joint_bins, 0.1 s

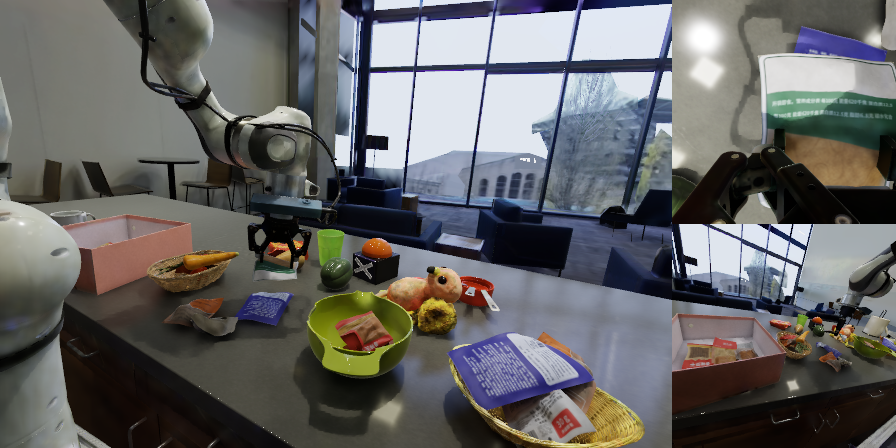R joints -4 -4 -3 -138 6 131 -43, 464 -39 105, -5 8 -100, -51 85 10, 64. Camera -127 -444 382, 89 39 -23, 41 -91 4

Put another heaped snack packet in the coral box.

128 128 128 128 128 128 128 182
